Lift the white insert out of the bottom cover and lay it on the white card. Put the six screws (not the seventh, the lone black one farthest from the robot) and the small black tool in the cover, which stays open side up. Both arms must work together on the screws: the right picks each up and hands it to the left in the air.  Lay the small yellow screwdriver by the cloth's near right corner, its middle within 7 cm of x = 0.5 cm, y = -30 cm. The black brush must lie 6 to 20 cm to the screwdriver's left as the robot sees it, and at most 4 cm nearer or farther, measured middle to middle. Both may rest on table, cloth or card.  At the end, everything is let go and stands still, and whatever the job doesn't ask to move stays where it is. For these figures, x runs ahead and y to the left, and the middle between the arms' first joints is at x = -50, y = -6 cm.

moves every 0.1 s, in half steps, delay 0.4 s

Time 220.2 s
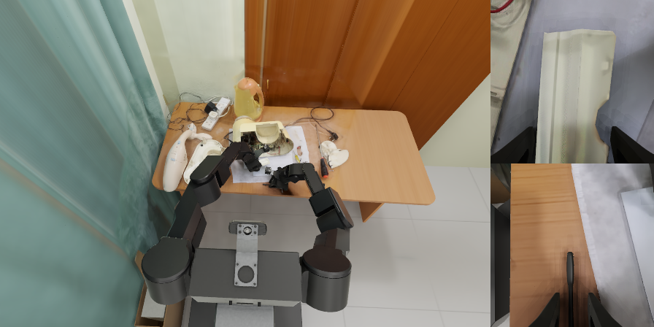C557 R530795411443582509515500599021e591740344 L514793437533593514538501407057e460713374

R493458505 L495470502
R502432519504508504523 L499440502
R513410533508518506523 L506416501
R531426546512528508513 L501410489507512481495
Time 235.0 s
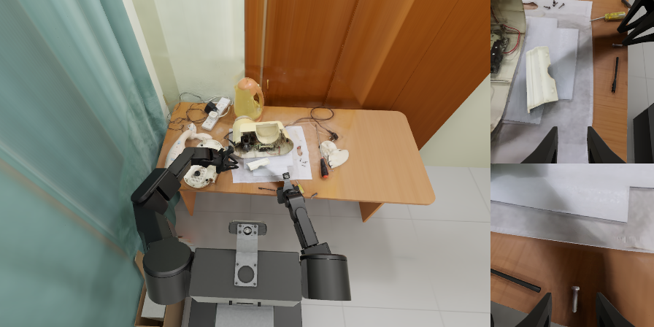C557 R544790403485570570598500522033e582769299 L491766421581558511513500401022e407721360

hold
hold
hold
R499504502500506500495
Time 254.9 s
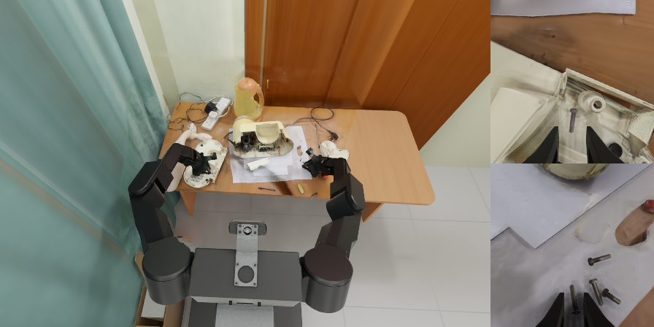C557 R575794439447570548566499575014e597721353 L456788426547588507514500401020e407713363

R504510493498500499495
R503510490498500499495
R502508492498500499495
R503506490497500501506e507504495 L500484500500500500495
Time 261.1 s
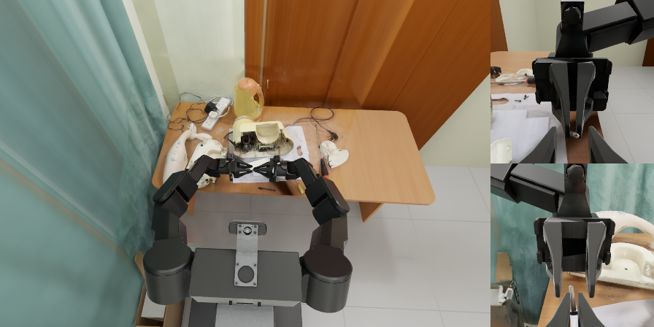C557 R509764414400500504504500600006e586731354 L508763415600499496496500400020e424729363

L500498500500500500495
hold
hold
hold
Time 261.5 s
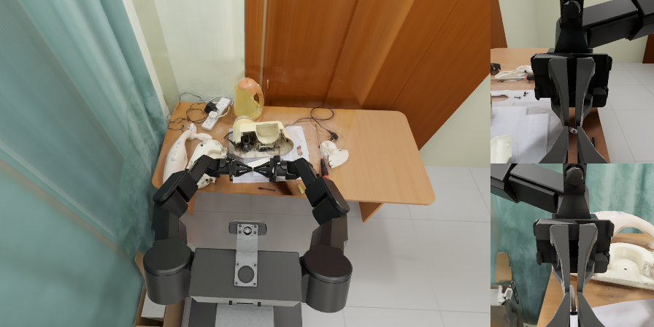C557 R509764415400500504504500600006e586731354 L508764415600501496496500400005e424729363

hold
L500498500500500500505
hold
hold
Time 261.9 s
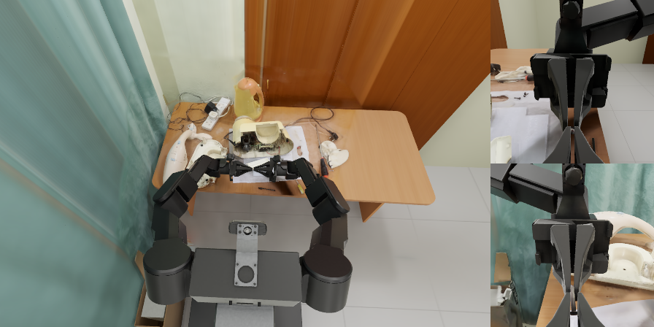C557 R509764415400500505505500600006e586731354 L508764415600501496496500400002e424729363

hold
R498502499500500500525
R498502499500500500525
R498502499500500500516
hold
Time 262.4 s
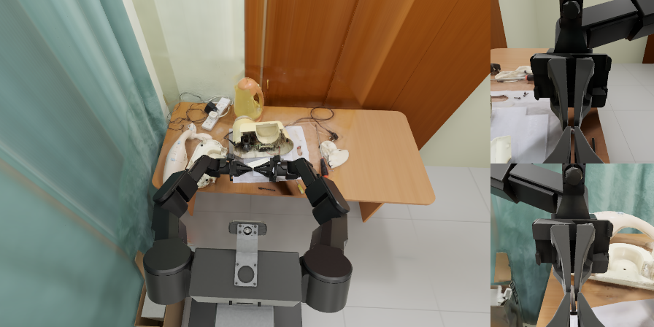C557 R510764415400500505505500600006e586731354 L508764415600501496496500400002e424729363

hold
hold
hold
R522500500 L477502502
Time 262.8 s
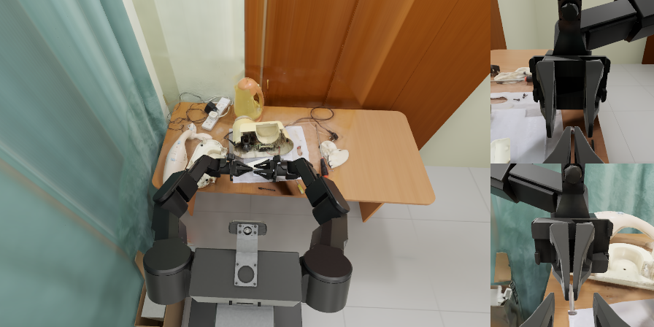C557 R510764415400500505505500600029e586730354 L509763414600500495495500400002e424729363

R546500498 L456502503
R567508509492514494500 L428508509500498513500
R576508522487528491500 L412512515500494527500
R556500517491522500500 L434502512503496521500
R540514504487522498500 L452496507503498521500
R535512515483530494500 L462498508501498530500
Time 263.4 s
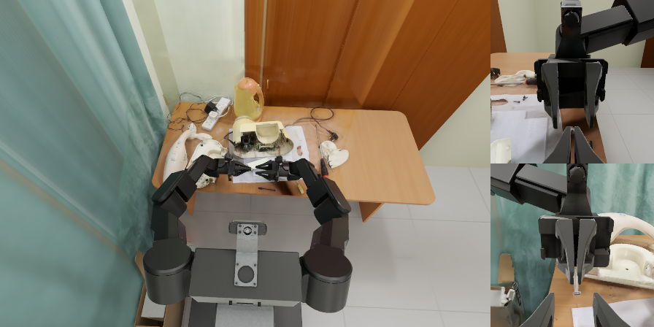C557 R513764414400501505505501600029e588731353 L505763414600500495495499400002e422729363

R543508512486534497500 L454492511501496530500
R548512510484534497500 L443494516502492532500
R539506508484532497500 L445496513503494535500
R533500510484532497500 L451496509501496534500
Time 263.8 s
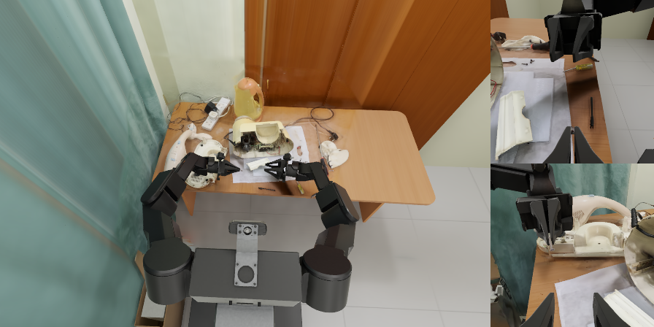C557 R523766419403508523523510597029e595734346 L493767416598520497498497400002e413725361

R532500507485530495500 L454496511501496534500
R533502505485532495500 L452504507502496537500
R532498507487532496500 L452508503500496536500
R529498505487530496500 L450508502499498538500
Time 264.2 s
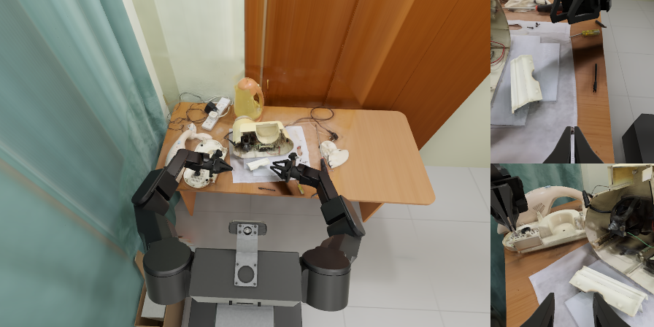C557 R531769424412516545548521585029e600741335 L484768418591542501503496400002e407722359

R530496508485532495500 L451506505499498538500
R531496509484532497500 L452502507500496536500
R529494505486530497500 L448506506500496536500
R527498509486532497500 L446508505500496536500
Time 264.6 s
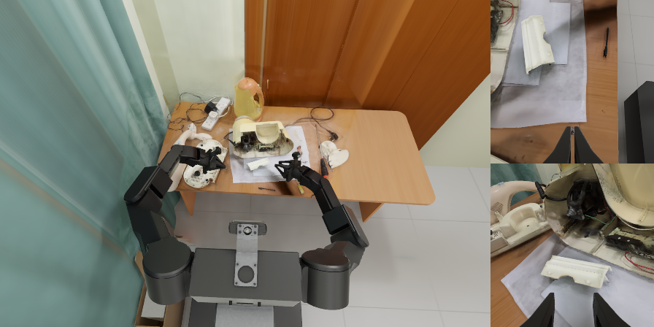C557 R538771427427528562568528567029e603745328 L475769420577564504508497400002e403716359

R521498508487528496500 L437516505499496529500
R511498505488526496500 L428520505499498520500
R503496504491518500500 L431524504499496515500
R507498504489520499500 L450516507499494511500
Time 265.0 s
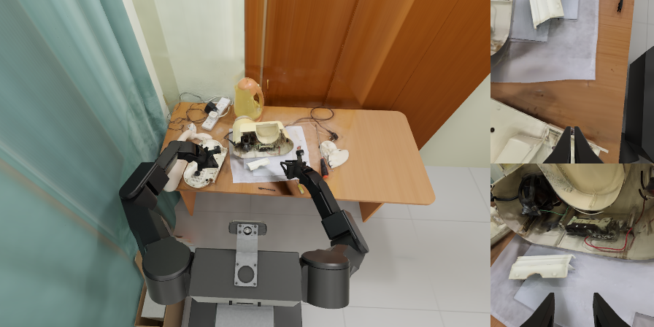C557 R546772430446540574584532544029e603748324 L466770422558581506512499401002e401711360

R522504511484530497500 L474508503499498506500
R520500514486532497500 L486504502
R516494517486532497500 L487504503
R519490520486532497500 L489504504
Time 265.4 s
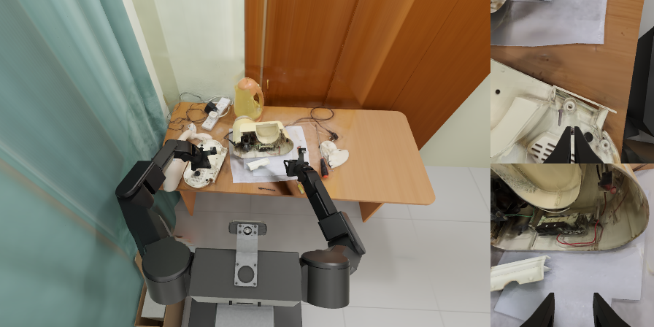C557 R551773432462550578592531524029e600750323 L457773422549587507513500401002e399708359

R520482528488532496500 L490506502
R521490526487532496500 L493504501
R521500521483530494500 L496502500
R522506522483530494500 L496500500
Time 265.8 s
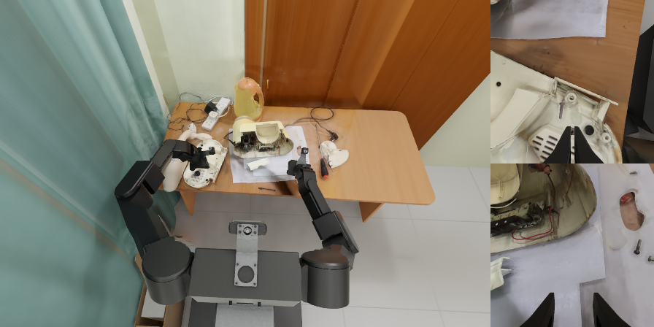C557 R558778433484563576596529496029e595752326 L456773423548588506513500401002e399708359

R526504524483532494500
R526506524481532493500
R529508523481532493500
R531510524481534493500
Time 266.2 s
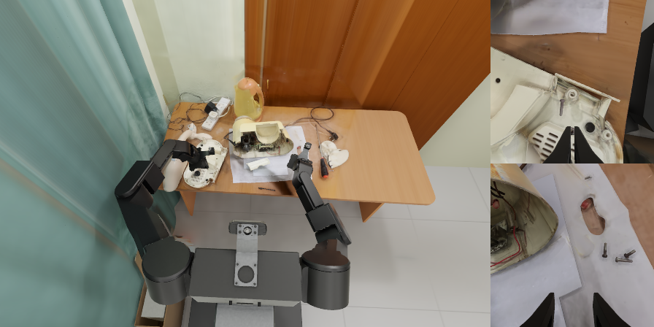C557 R563777436505571570593523471029e590750334 L455773423547588506513500401002e399708359

R533512523481534493500
R533522523480532495500
R535528519480530495500
R528528511484524497500
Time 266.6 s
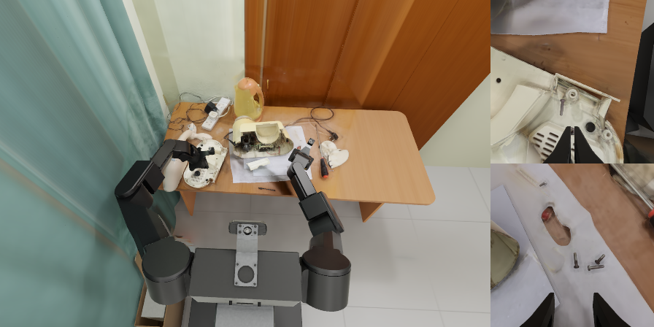C557 R570778439524578557584513447029e583745344 L455773423547588506513500401002e399708359

R516528503491514500500
R507528499497506501500
R500528496
R495526497
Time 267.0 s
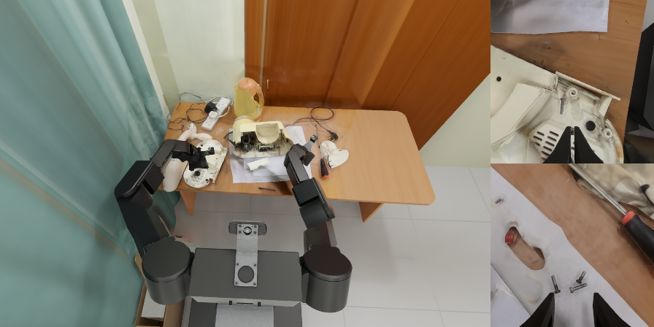C557 R576782444538583542572502430029e575738353 L455773423547588507513500401002e398708359

R492522498498502504500
R495524497496504504500
R495522497
R496520498
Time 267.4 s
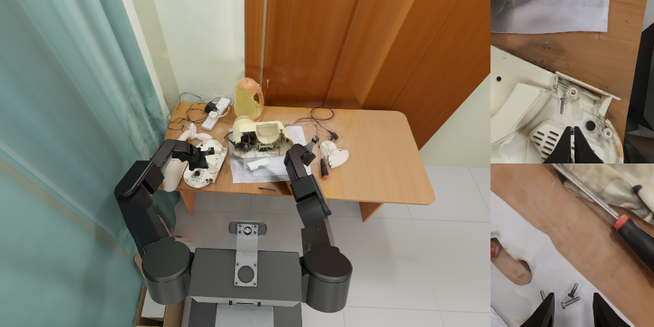C557 R579785444541582539569500427029e572736356 L455773423547588507513500401002e398708359

R496508503
R495502502
R493496505
R493496505
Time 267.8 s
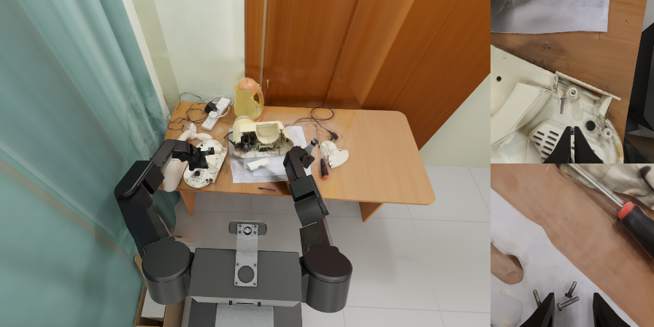C557 R579790443541583537568499427029e571737356 L455773423547588507513500401002e398708359

R493496505
R493494505
R494494504
R496496503
hold
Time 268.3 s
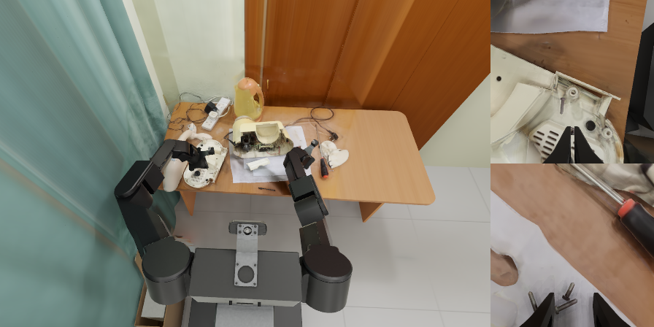C557 R579792443541584536568499427029e570737356 L455773423547588507513500401002e398708359

hold
hold
hold
hold
R505504503500502500495 L500514500
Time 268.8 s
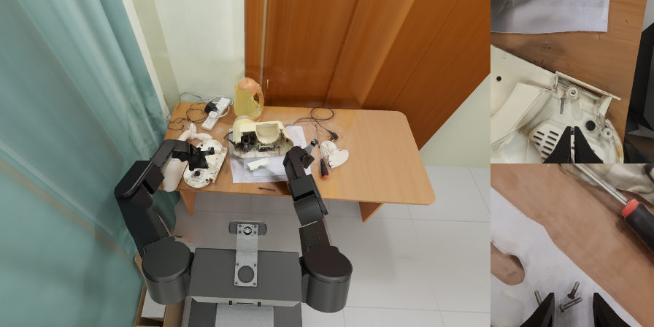C557 R578791444540584537568500426029e570736356 L455773423547588507513500401002e398708359

R513506506500502500495 L500528500
R515514505498504499494 L500544500
R513518500 L506552496
R506522496 L515552492
R504516496 L523534494
R504508496 L522528495
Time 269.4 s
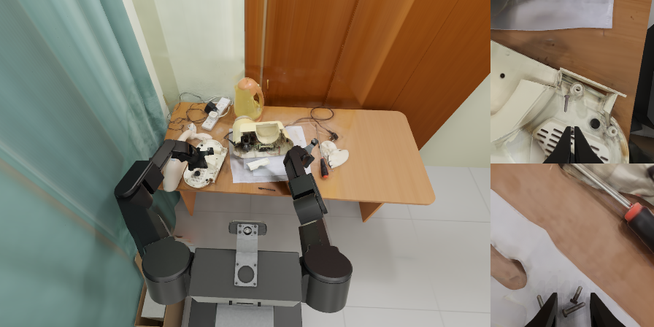C557 R579791445540584537567501426024e569735357 L453775424546588508514502401002e399708359

L517528497
L519530494
L520530492
L519530494
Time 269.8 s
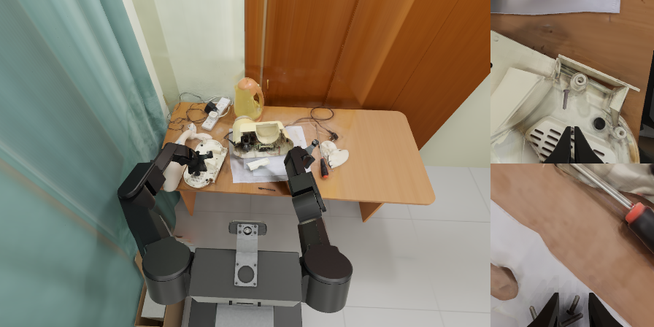C557 R580794445541584536566500425022e568734358 L452781424546588508514502401002e400710360

L517530493
L519528494
L520522492
L520518492
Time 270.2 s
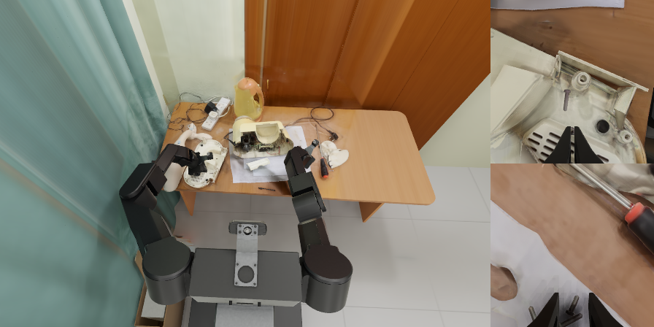C557 R580794445541584536566500425022e568734358 L452784424546588508514502401002e401711360

L520514492
L520514492
L520514492
L520514492
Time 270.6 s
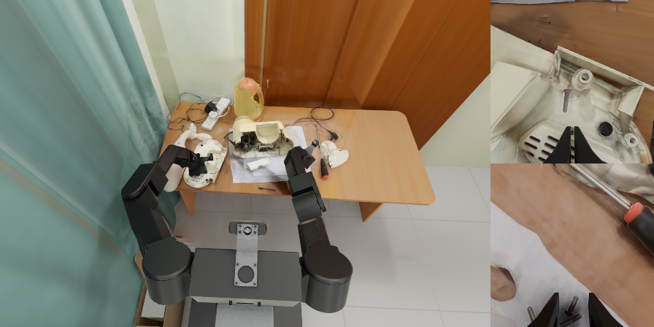C557 R581794445541584536566500425022e568734359 L452787424546588508515502401002e402712360

L514510494
L505504498
hold
hold
hold
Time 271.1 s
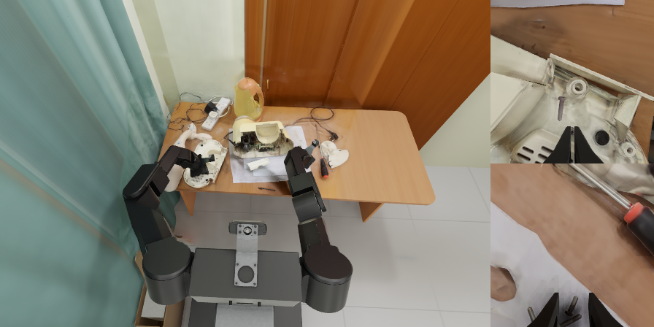C557 R581794445541584536566500425022e568734359 L454788423546588507513501401002e403713361

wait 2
R501500498
R501510498
R500520500
R498520495499502502495
R495512493497500501495
R495512491497500501493
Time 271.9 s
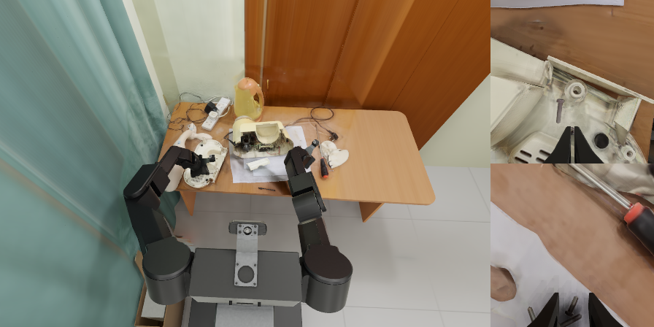C557 R581794445541584536566500425022e568734359 L454788423546588507513500401002e404713361

R496510494499500502493
R496508496499500502494
R496510494497500501495
R496508496497500501495
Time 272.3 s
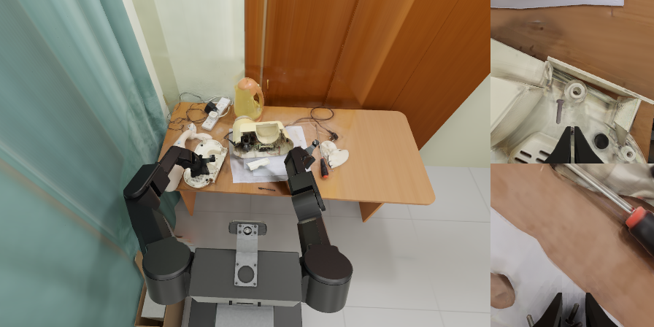C557 R581795446542583537566500425017e567733359 L454788423546588507513500401002e404713361

R496506496500500500495
R496506496
R496508496
R496510494
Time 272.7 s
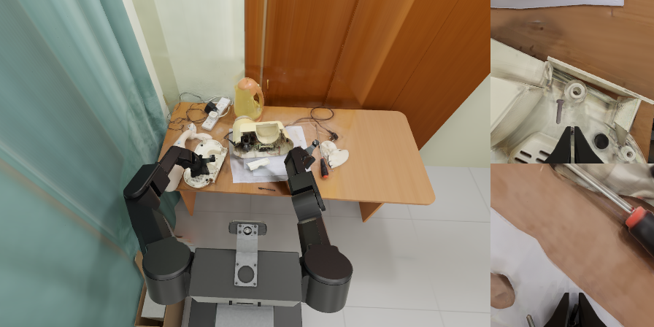C557 R581795446542583537566500425006e567733359 L454788423546588507513500401002e404713361

R496510494497498501506
R498498495
R500486496
R504474496501490498500
R510462498502482496500
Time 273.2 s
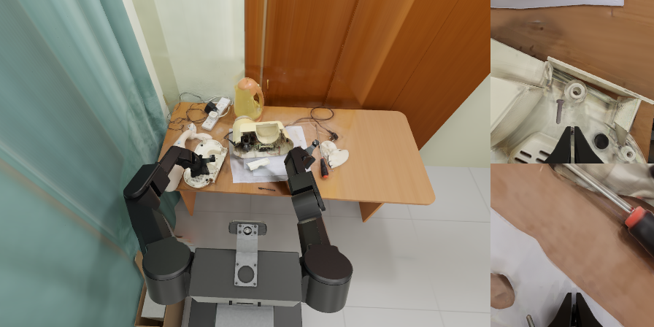C557 R581795446542583537566500425004e567733359 L454788423546588507513500401002e404713361

R522462500505472494500
R521466503508464493500
R515472501508462493500
R512482495507462495500
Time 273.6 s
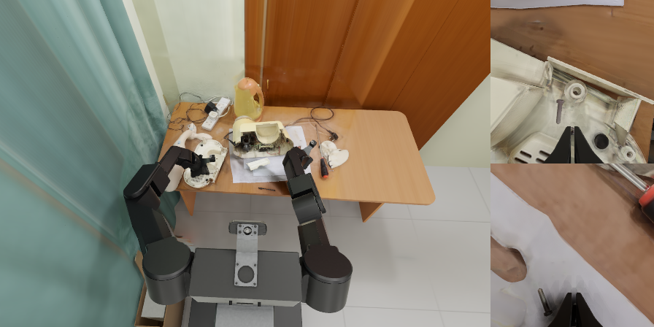C557 R577794444536586536570500428004e569736357 L454788423546588507513500401002e404713361

R511480496506462496500
R513480495504462496500
R513480495504464496500
R512484493504464496500
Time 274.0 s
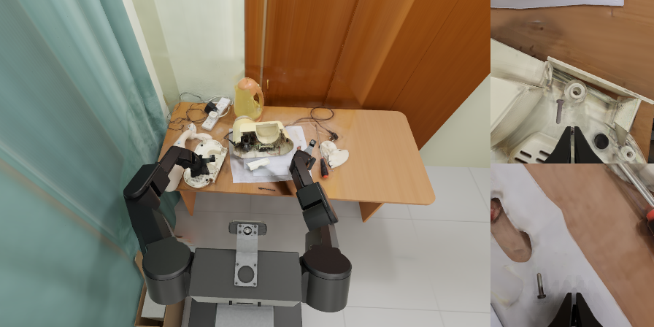C557 R577792442527585545585501448004e580741349 L454788423546588507513500401002e404713361

R513486491503464495500
R516488490503464495500
R515490492503464495500
R516494490503464495500
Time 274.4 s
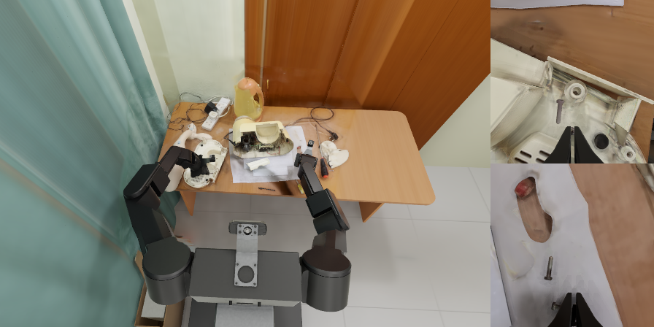C557 R576792441513584552596502474004e589742343 L454788423546588507513500401002e404713361

R516500495502478496500
R521506497500492496500
R516508499500494496500
R518512500500496496500
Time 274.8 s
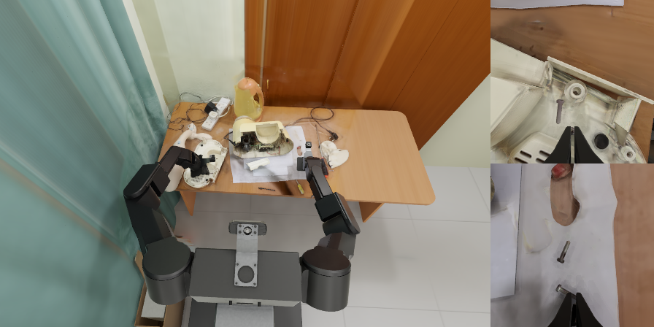C557 R574792439498584554600502501004e596741339 L454788423546588507513500401002e404713361

R520508501
R522502500
R517498502
R517496502
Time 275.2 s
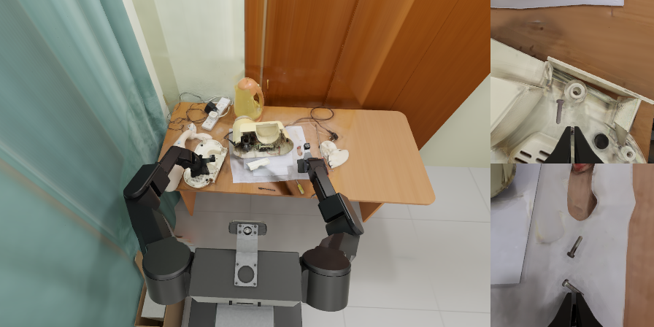C557 R573793438493584554599501511004e599740338 L454788423546588507513500401002e404713361

R517496502
R517496502
R517496502
R513494504
R504494504
R501496503
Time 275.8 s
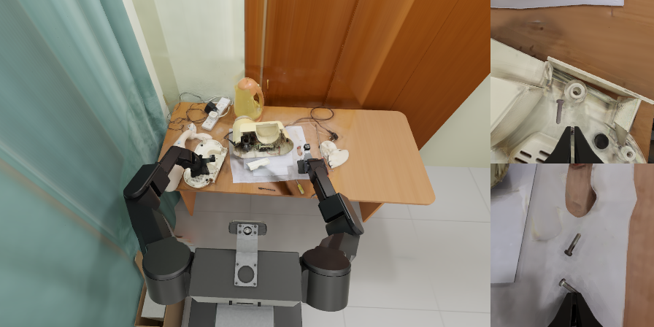C557 R574794438493584554599501511004e599740338 L454788423546588507513500401002e404713361

R499496502
R499496502
R499496502
R499496502
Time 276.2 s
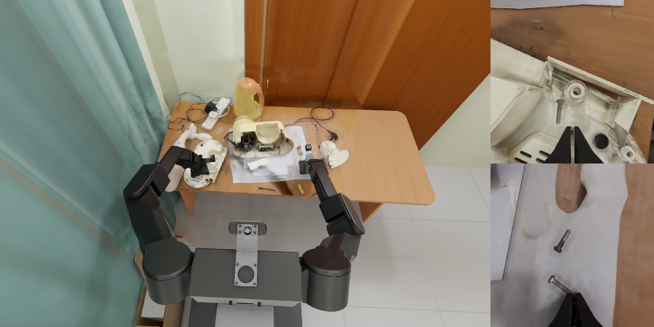C557 R576795437494584553599500511004e599739338 L454788423546588507513500401002e404713361

R499496502
hold
R502498501500498500527
R502498501500498500527
R501496503502500501517
R498496504
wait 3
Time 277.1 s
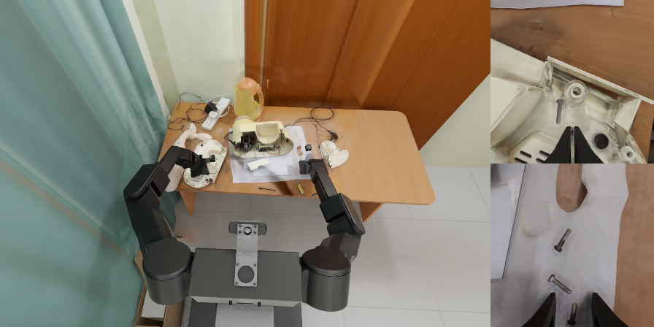C557 R576795437494584553599500512028e600739338 L454788423546588507513500401002e404713361

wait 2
R500488500
R501476498504500500500
R503478495513500500500
R502486487520500501500
R500506478514500503500
R500522469513500502500
R502514474517500502500
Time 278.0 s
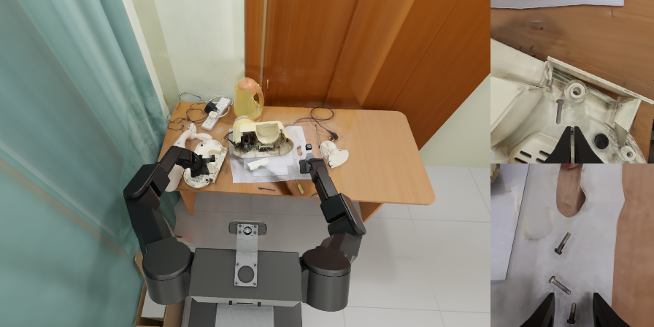C557 R576791438494582556599500512029e601739337 L454788423546588507513500401002e404713361

R503510477513498502500
R503514479
R504510488
R500508491
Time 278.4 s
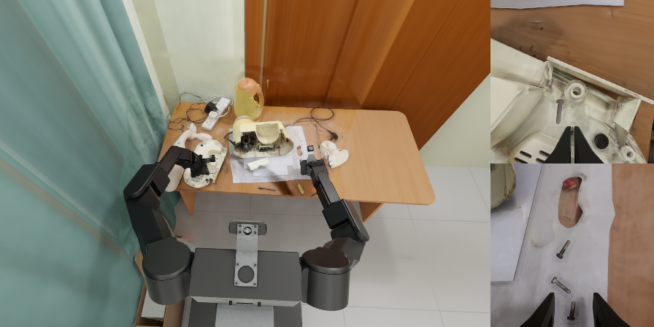C557 R576789437492574567599500511029e603742332 L454788423546588507513500401002e404713361

R500510491
R500510491
R502510492
R501508494
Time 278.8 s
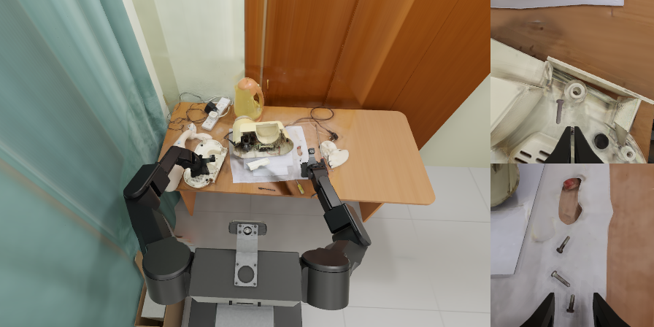C557 R576789435492571570599500512029e604743329 L454788423546588507513500401002e404713361

R502504496
hold
hold
hold
hold
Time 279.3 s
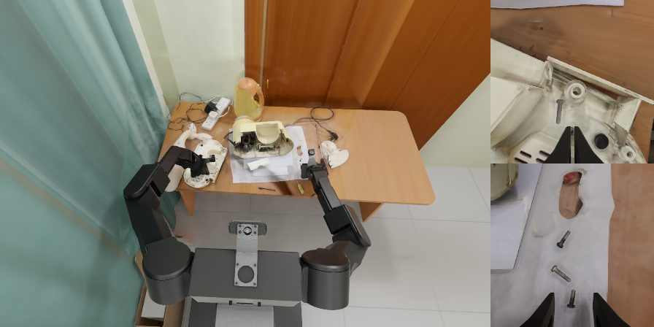C557 R576791434492571570599500512029e604744328 L454788423546588507513500401002e404713361

hold
R500502500500506500500
R498502499500512500500
R488506501499518502500
R477508502501522503500
R465514503500512504500
R469518500500504504500
R487516500499504502500
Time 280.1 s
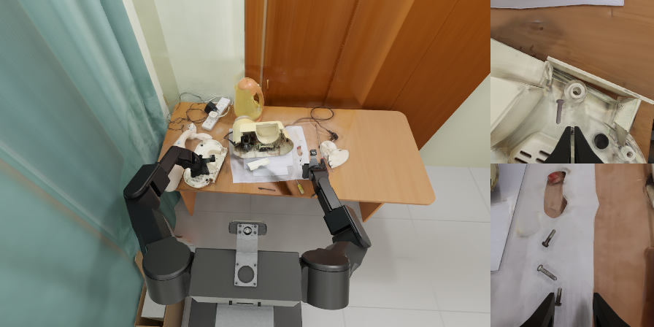C557 R580791434499571571600498504029e604745327 L454788423546588507513500401002e404713361

R487514500
R484510501
R488508501
R491508500
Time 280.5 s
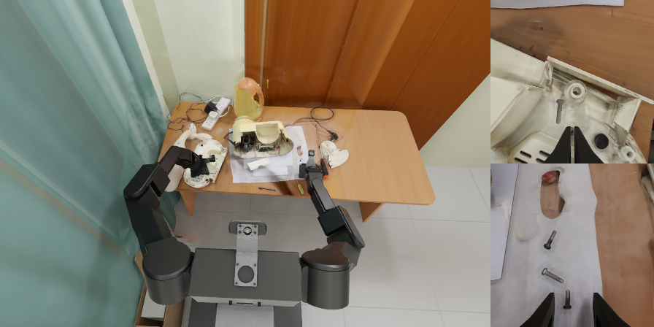C557 R577792434504570571600499495029e600747328 L454788423546588507513500401002e404713361

R491508500
R491508500
R491506500
R494504499
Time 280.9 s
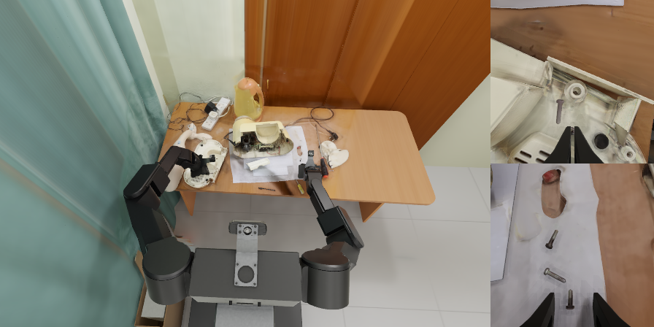C557 R577792434504570571600499495029e599748328 L454788423546588507513500401002e404713361

hold
hold
hold
hold
R500500496
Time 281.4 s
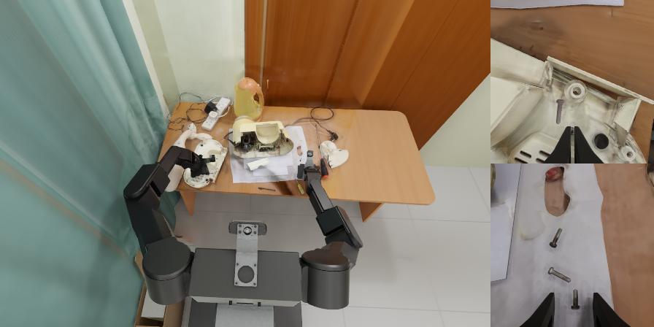C557 R576793434504571571600500495029e599748328 L454788423546588507513500401002e404713361

R499510497
R499518497
R500514500500500500495 L500500500500500500520
R499508497499500502495 L500500500500500500520
R501508498499500502493 L500500500500500500513
R504508497498500499493
R504508496498502499493
R504506496497502501493
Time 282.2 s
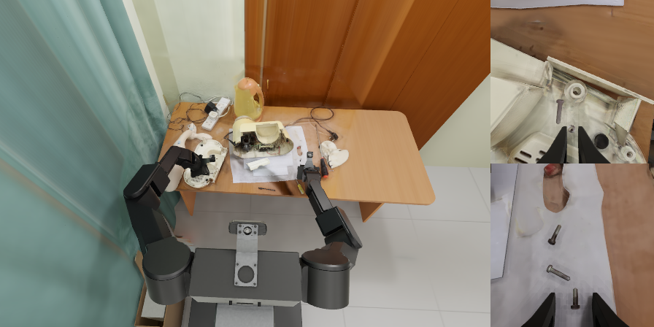C557 R576794434504570571600500495026e598749328 L454788423546588507513500401014e404713361

R506506496497500501493
R505506498498500499494
R506506496498502499495
R504506497498500499495
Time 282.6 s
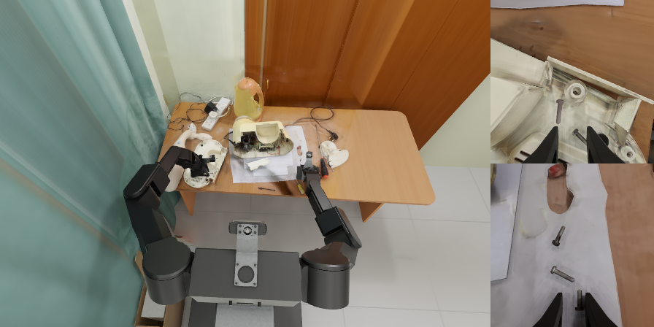C557 R575794435504570572600500495016e598749328 L454788423546588507513500401021e404713361

R502504496498500499495
R502506496498500499495
R499504497498500499495
R502506496498500499495
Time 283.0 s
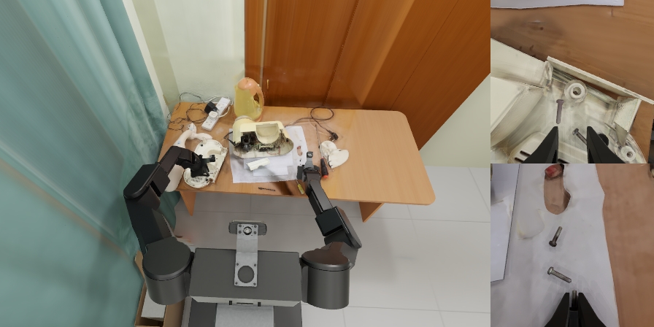C557 R576794435504570572600500495006e598749328 L454788423546588507513500401021e404713361

R499498497498500499506 L500488500500500500495
R501492498 L500476500500500500495
R498472499 L501452503501498498493
R498452499 L500432504504500497493
R486422502510490503500 L489420508505500498494
R472398506517482506500 L486412515506498496495
